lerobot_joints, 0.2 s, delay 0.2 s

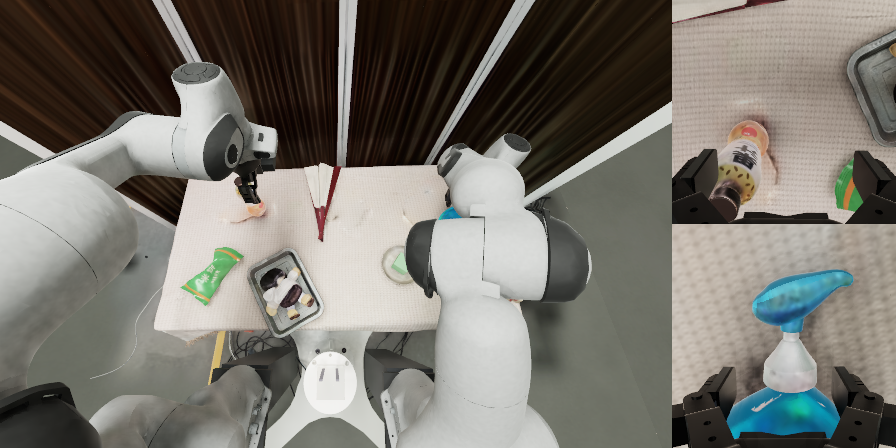R joints 14 47 -38 -101 37 133 -78, 609 -471 39, -3 -1 -100, -15 -99 1, 60. L joints -10 0 4 -123 0 122 36, 532 196 273, 0 0 -100, -100 -6 0, 85. Camera 182 -19 861, 38 0 -92, 2 -100 1
{"right_j1.pos": 14.4, "right_j2.pos": 47.3, "right_j3.pos": -37.9, "right_j4.pos": -100.7, "right_j5.pos": 37.1, "right_j6.pos": 133.0, "right_j7.pos": -77.9, "right_grip.pos": 71, "left_j1.pos": -10.2, "left_j2.pos": -0.2, "left_j3.pos": 4.5, "left_j4.pos": -122.9, "left_j5.pos": 0.2, "left_j6.pos": 122.3, "left_j7.pos": 35.6, "left_grip.pos": 100}

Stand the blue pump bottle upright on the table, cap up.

{"right_j1.pos": 12.4, "right_j2.pos": 47.6, "right_j3.pos": -35.9, "right_j4.pos": -100.2, "right_j5.pos": 37.7, "right_j6.pos": 135.0, "right_j7.pos": -80.4, "right_grip.pos": 71, "left_j1.pos": -10.2, "left_j2.pos": -0.2, "left_j3.pos": 4.5, "left_j4.pos": -122.9, "left_j5.pos": 0.2, "left_j6.pos": 122.3, "left_j7.pos": 35.6, "left_grip.pos": 100}
